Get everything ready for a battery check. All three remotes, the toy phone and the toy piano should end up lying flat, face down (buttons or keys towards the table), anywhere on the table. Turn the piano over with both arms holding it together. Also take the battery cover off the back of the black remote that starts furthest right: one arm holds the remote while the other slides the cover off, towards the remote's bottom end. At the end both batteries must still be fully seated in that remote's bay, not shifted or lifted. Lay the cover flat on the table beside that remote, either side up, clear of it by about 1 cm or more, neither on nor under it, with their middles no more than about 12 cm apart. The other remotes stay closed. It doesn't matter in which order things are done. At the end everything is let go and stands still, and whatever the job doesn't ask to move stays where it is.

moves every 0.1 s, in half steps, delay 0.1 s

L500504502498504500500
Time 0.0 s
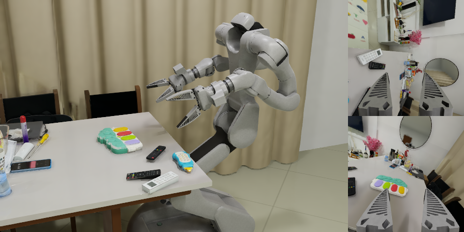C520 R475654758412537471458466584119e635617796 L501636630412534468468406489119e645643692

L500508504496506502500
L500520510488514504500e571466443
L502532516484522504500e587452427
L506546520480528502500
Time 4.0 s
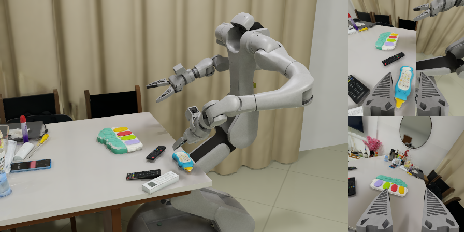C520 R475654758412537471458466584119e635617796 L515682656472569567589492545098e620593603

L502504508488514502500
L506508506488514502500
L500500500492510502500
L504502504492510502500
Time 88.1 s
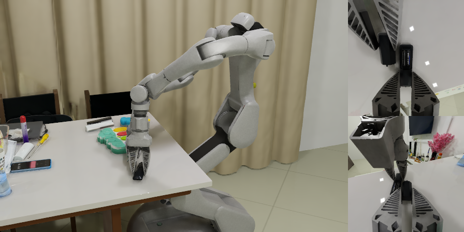C520 R458694655492551414400501510034e525645788 L466703629498598478599500489039e533565634

R486518498
R492522498
R494518498
R496514496
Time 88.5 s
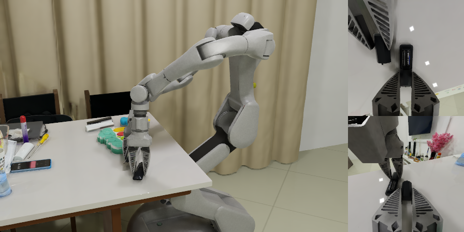C520 R455697655492550414400500510034e524645786 L466703629498598478599500489039e533565634

R498512496
R500510496
R502512498
R502512498
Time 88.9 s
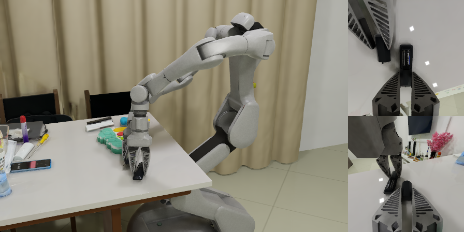C520 R455699655492550414400500510034e524645785 L466703629498598478599500489039e533565634

R502512498
R504510498
R504506498
R504504498
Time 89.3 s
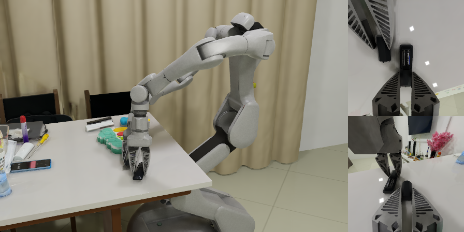C520 R454700655491550414400500510034e524645785 L466703629498598478599500489039e533565634

R504504498
R504504498
hold
hold
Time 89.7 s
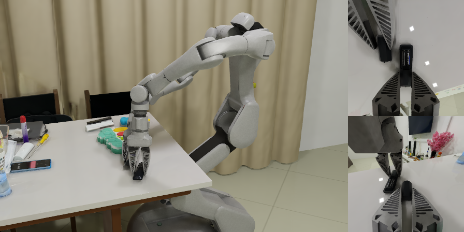C520 R455701655492550414400500509034e524645785 L466703629498598478599500489039e533565634

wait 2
R498500500500500500514 L500500500500500500517
R498500500500500500514 L500500500500500500517
R500500500500500500510 L500500500500500500513
hold
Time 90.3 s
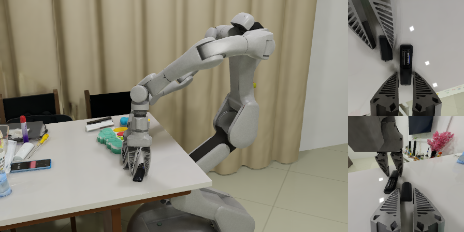C520 R455701655492551414400500510045e524645785 L466703629498598478599500489054e533565634

hold
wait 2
R500490504 L500492500
R500484508 L500486502
R500474518 L500476502
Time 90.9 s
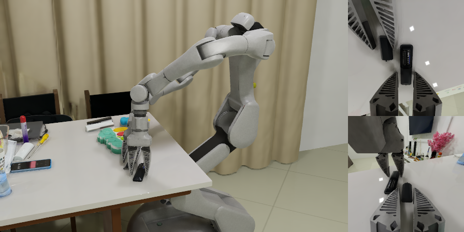C520 R455700654492550414400499509046e524645786 L466702629498598478599500489055e534564634

R498466524 L502468504
R498466530504500500500 L502462506
R496468532506500502500 L504460508502502500500
R492472528514494512500 L508466512506512504500
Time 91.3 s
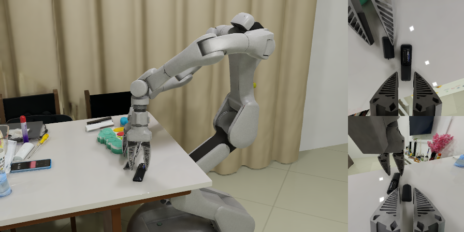C520 R456693658492552415400498509046e523643790 L466696630498597478599500489055e535560633

R486480526524490520500 L514472516510520508500
R484482522528490524500 L518484514514526510500
R480480520528490524500 L520492514516528510500
R482482520528488524500 L522498514516528510500
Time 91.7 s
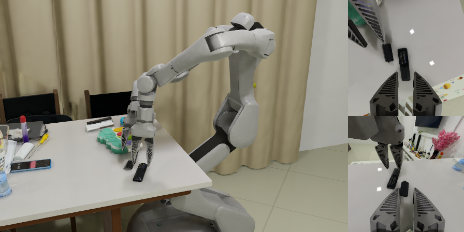C520 R454691663490563423401485501046e517638792 L469693632490598486597506475055e542555625

R478480518528488524500 L520498516516528512500
R478480516528490524500 L520500516516528512500
R480480516528490526500 L522500516516528510500
R482480514528490526500 L522500516516528510500
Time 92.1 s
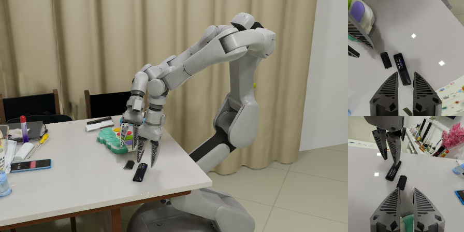C520 R451689667484576437405470488046e509632791 L473693635481598499589516457055e553554615

R482478512526490524500 L522502518516528512500
R480476512526490524500 L524502518516526510500
R480478512526488524500 L526502520518526508500
R478478512526488524540 L528500518520526508511
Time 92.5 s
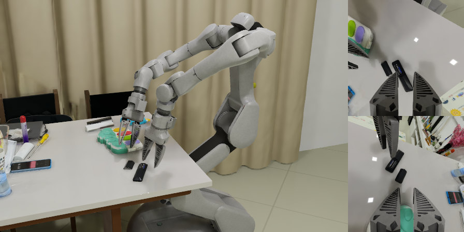C520 R449688671475584452413459473046e502624787 L478694639475596514578528443055e561555609

R476478512526488524540e472462470 L534500517522524506511
R476478514526486524533e476464474 L542500523526518502506
R480482516524486524514 L548498527528516498500
R476484520524484524507 L552494527530508492500
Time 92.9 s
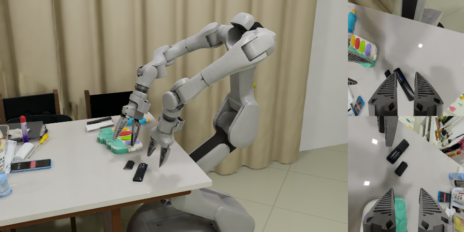C520 R445686675465587465424452456090e497617782 L484693643475591533567540438065e566558606

R474482520524482524500 L550490529530502488500
R470482520522480522500 L544486529528496484500
R470484520522480522500 L540484529526492480500
R470486524522478522500 L538486525522488478500
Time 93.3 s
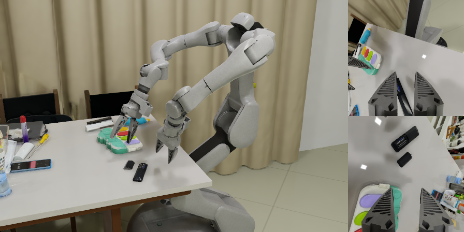C520 R441685680455586475439451438094e493609782 L493690649483584551571546447065e565562605

R470486526522476522500 L538490521520488478500
R468488530520476520500 L536488519518486478500
R466490533520476520500 L534488519516484476500
R465492535520474518500e488454526 L530486520516484476500
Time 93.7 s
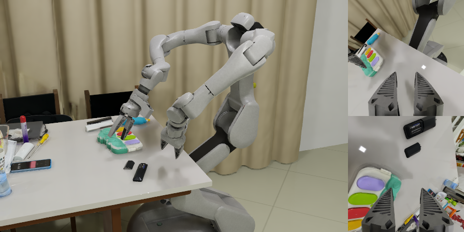C520 R435684686447582480458454422094e491603784 L500688653490579561583540462065e564565606

R467494535520472518500e490452528 L524484518516484478500
R460486533518472518500 L526488518514484478500
R460488533518472518500 L526490518514484476500
R461492537516472516500 L524490518514482476500
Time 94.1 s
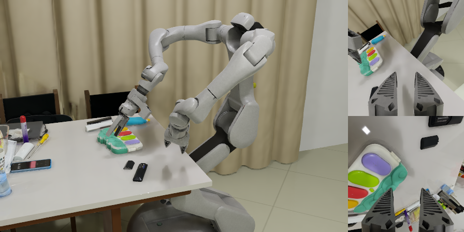C520 R429684693441578481480463409094e489595790 L505685657495573568593529476065e564566605

R463496537516470516500 L524492516512482476500e514508492
R461496541518470516500 L522492516512482476500
R461496541518470514500 L518492518512482476500
R457494541516470512500 L518498516510482474500
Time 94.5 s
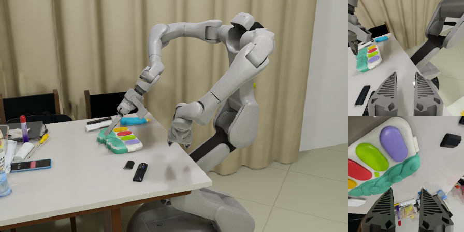C520 R422685700437575477505474404094e490590798 L509683660497567574599514491065e566567604

R455496543516470512500 L518498516508482474500
R455496547516470514500 L512500514506480474500
R457496543516472512500e515488536 L508500512506482476500
R470496528510482506500 L504500508504490484500
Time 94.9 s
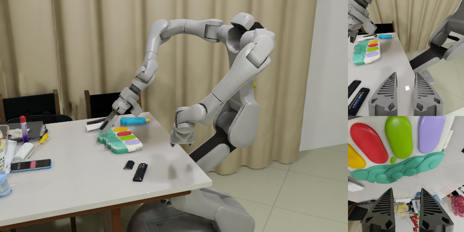C520 R414685708437572472528487405094e492585805 L512683663499564577600496505065e566567604

R476498524506486504500 L504502508502492488500
R476498522506484506500 L502504508500492486500
R476500526508486506500 L500504506500492488500
R480498520506490504500 L500502506500494490500
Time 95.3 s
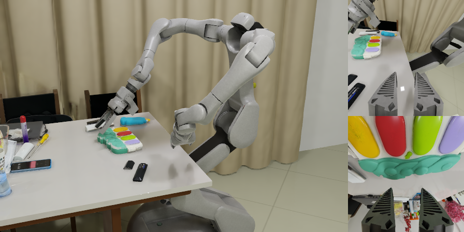C520 R410685713438572468540494409094e494584809 L512684663500563577598486512065e566567605

R484498514504492502500 L502502506500496492500
R486498512504494502500 L500500506500498494500
R486498512504494502500 L500500504500498494500
R488498510502494502500 L500500504
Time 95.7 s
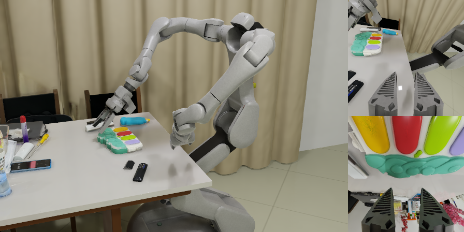C520 R408685715439572467546498411094e494582810 L512685664500564577597481515065e565566605

R490498510502496502500 L500500504500498496500
R490500510502496502500 L500500504502498496500
R490500508502496502500 L498500504502498496500
R492498506
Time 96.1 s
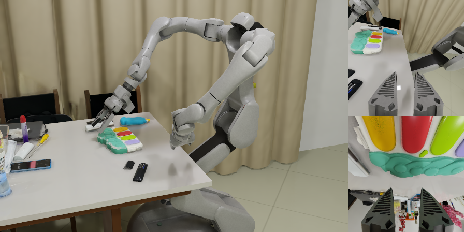C520 R406685717439571466549500413094e495582811 L512685664501563577596478517065e564566605

R496498504
hold
L500496502
hold
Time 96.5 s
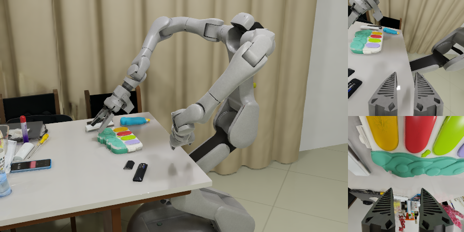C520 R406685717439571466549500413094e495582811 L512685664501563577596478517065e564566605

hold
R496506500
R494512498
R492530494
R488542488
R486550486
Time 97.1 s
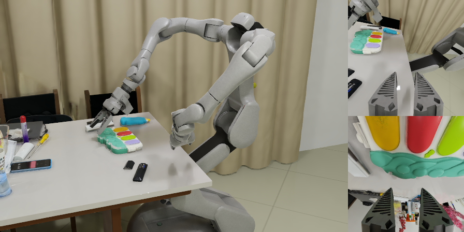C520 R404689717439572466549501413094e494584809 L512685664501563577596478517065e564566605

R484550482
R494544488
R506538494
R512524498
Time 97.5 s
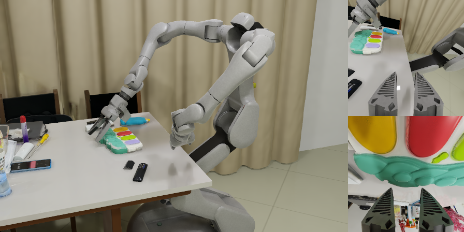C520 R402698716439572466549501413094e493589805 L512685664501563577596478517065e564566605

R512512502
R516504502
R518504504502500498500
R528502502502502496500
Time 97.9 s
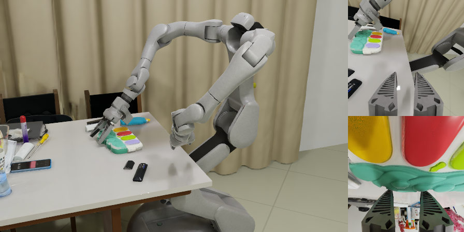C520 R404700716439572466550500413094e493590806 L512685664501563577596478517065e564566605

R540500499504502494500e506500512
R558502499504502490500
R568504497504502488500
R576506495506502488500
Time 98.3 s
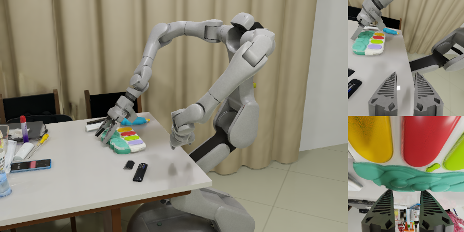C520 R412700716442575468549501413094e494589808 L512685664501563577596478517065e564566605

R500500500500500500500
R500500500500500500500
R494500506
R508502500
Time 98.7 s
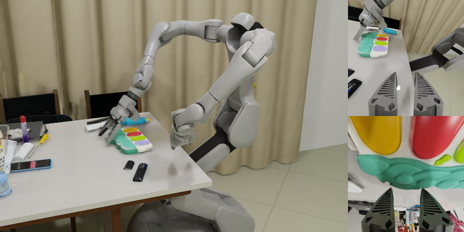C520 R415699716443576469548501412094e494588808 L512685664501563577596478517065e564566605

hold
hold
R504502500502502494500
R506502502506502490500
R502496498508500484500
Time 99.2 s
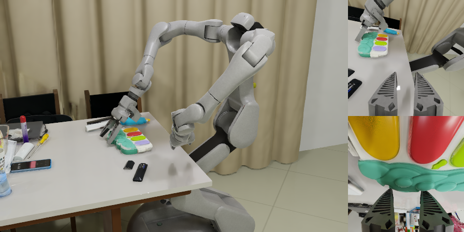C520 R416701717445578471547501412094e494588807 L512685664501563577596478517065e564566605

R502496496510500480500
R502496496510500480500
R502496494510500482500
R502496494510500482500
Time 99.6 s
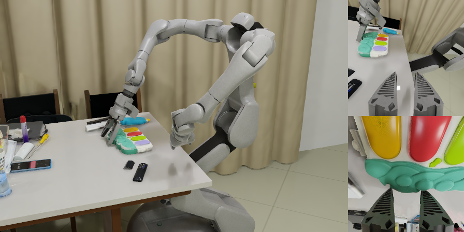C520 R418702718456587477547501412094e491585801 L512685664501563577596478517065e564566605

R504496492508498484500
R504494492508498486500
R502496492506500486500
R502496492504500490500
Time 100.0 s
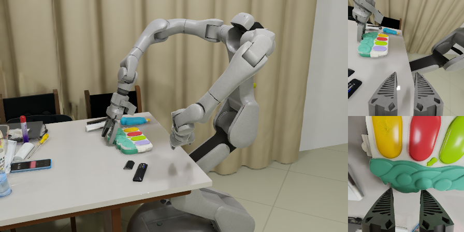C520 R418702719467593483547501412094e488583793 L512685664501563577596478517065e564566605

R506498492504500492500
R518500492
R524500490
R540500489
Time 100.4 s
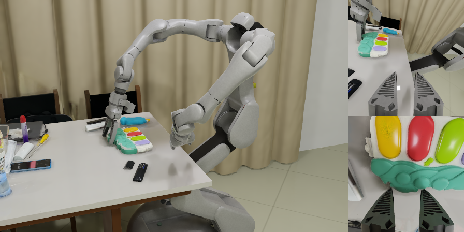C520 R420702718471595486547501412094e487583789 L512685664501563577596478517065e564566605

R548496489498502500500
R558496489
R558496489500504498500e506508526
R560498489e506512522
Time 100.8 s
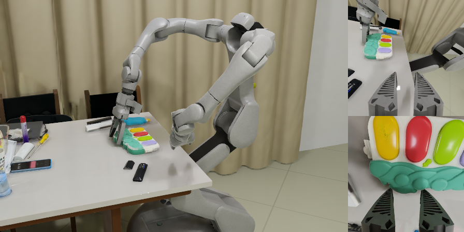C520 R430701717471595486546501411095e488582794 L512685664501563577596478517065e564566605

R566504489
R576504489500502496500
R576502487
R574500485500504498500
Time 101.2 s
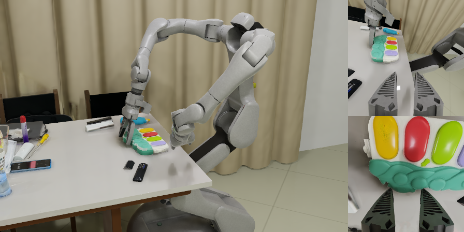C520 R443701716472595487545501411095e489583797 L512685664501563577596478517065e564566605

R574500485
R576500485498504496500
R578502485
R578500485500502496500e504522502
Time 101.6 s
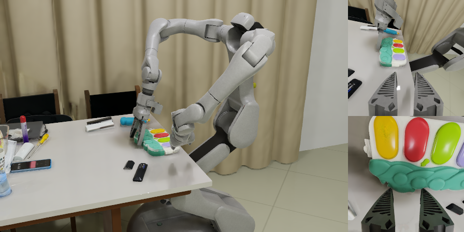C520 R457701713473595488543501410095e490584799 L512685664501563577596478517065e564566605

R574500483e502522498
R552504491
R544504491500502498500
R540502491
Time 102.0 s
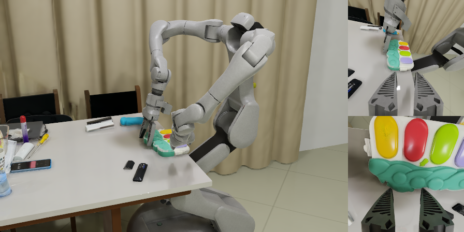C520 R468701711474596488543501409095e490586799 L512685664501563578596478517065e564566605

R540502489500502498500
R534500491
R528500492e494490486
R518500494e494484488
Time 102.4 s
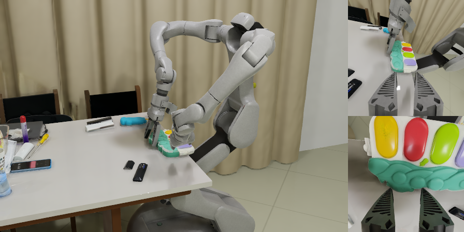C520 R474701711474596489541501409095e490587798 L512685664501563578596478517065e564566605

R510498492
R510496492500502498500
R514500496
R512498496
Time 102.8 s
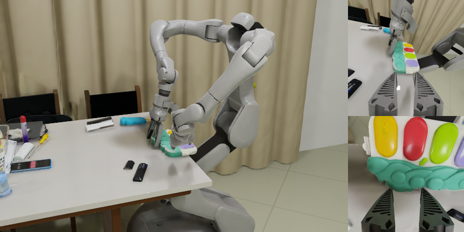C520 R477701710475596489541501409095e489585796 L512685664501563578596478517065e564566605

R512498494e496486490
R514498494e496484488
R510496492
R504498494
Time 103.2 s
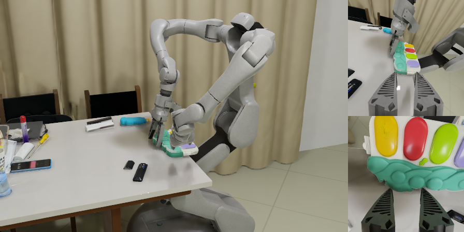C520 R479701710475596490541501409095e489584795 L512685664501563578596478517065e564566605

R504500498
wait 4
R500490500
R500478500
R496452504498500498500 L502500502500496500500
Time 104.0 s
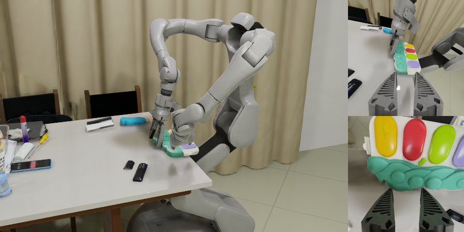C520 R480700709475596489541500409095e488582795 L512685664501563578596478517065e564566605

R494430508498500496500 L502498502502494498500
R490448504
R498472526492500488500 L502500500502496498500
R513486552488500474500e535482587 L506500500502492496500
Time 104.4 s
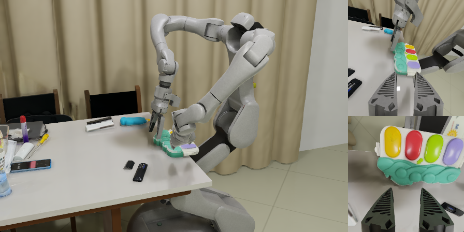C520 R480691711479597488541497409095e490578800 L511685665499562578595477519065e565566605

R513492564488504470500e543490593 L508500502504490496500
R503492558488504474500 L504498502504490496500
R507500556488504474500 L502498502504492496500
R509500556488504474500 L502500502504490494500
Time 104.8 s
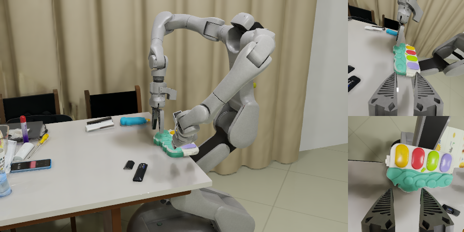C520 R484691722498598479538482409095e497577815 L513684665497561580594474523065e567566604

R509502554490504476500 L504502502504490494500
R509502552490504476500 L506502502504490494500
R509504546492506476500 L504500504504490494500
R509506544494510476500 L504502504504490492500
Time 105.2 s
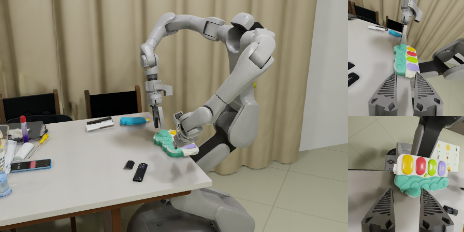C520 R486691731514595471531468411095e503579823 L513684666495558581591469528065e569567603

R511506538496512476500 L504502502506490492500e518512492
R513506538496514474500 L504502502506490492500e520514492
R513506536498518472500 L510506504506488490500
R513508536498520470500 L510504506506488490500
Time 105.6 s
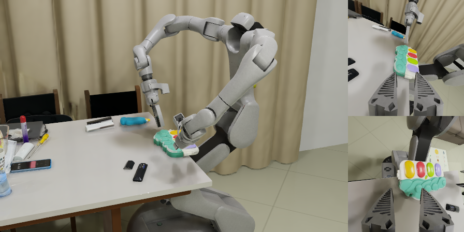C520 R488691738527590466517460410095e505581825 L514684666492556583587464533065e572568602

R510508530500522470500 L506504506508488490500
R510508528502526470500 L506506506508486488500
R508506524504526472500 L508508506506486488500
R508506524504526472500 L508506506506488488500
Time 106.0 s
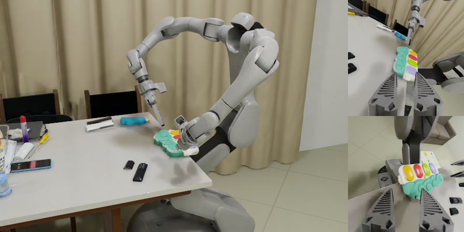C520 R490691742539582458492458410095e504584824 L515684667489552584581456538065e573570601

R506506520504526472500e500522496 L506504504508488488500
R506508520506526472500 L508506504508488488500
R508508518508526472500 L508508504506488486500
R508508516508526474500 L508508506506488486500
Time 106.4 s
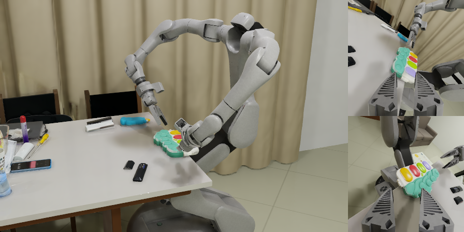C520 R491691744546575451466464413095e504587824 L515685668486549586574448542065e575571601

R506506512508528474495 L508508506508488488500
R504506512508528474495 L508508506508488488500
R504508510508528476489e516518514 L508510504506488486500
R504508510510528476489e520518518 L508508504506488486500
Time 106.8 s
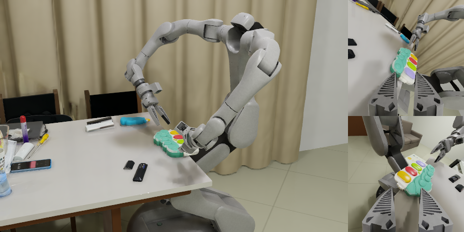C520 R492691745549568445444476421088e505588824 L516685669483546587566440545065e575573601

R506506508508530474489 L508508506508488488500
R506504506508530474489 L508510506508488488500
R510506508510528472489 L508510506506488486500
R508504506510528472494 L508510504506488486500
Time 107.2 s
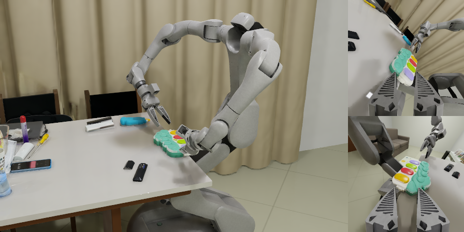C520 R493691746548562438425491434070e509591828 L517686670480543588557432547065e576574600

R508504506508528472500 L508508506508488486500
R510504508508528472500 L508508506508488486500
R510506508508528472500 L510510504506488486500
R510506508508526472500 L510510504506488486500
